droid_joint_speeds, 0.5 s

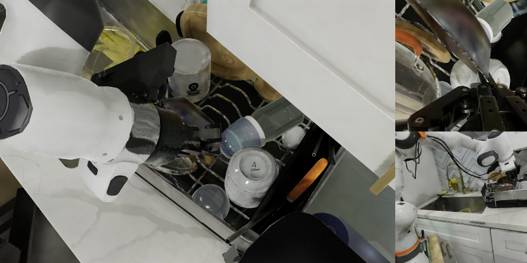R joints 40 14 -47 -109 51 150 52, 732 -36 179, 58 19 -79, 81 -12 57, 3. Camera 692 -313 780, 3 46 -89, 100 -7 0

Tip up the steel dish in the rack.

[0.74, 0.10, -0.56, -0.18, -0.98, 0.59, 0.59, 1.00]
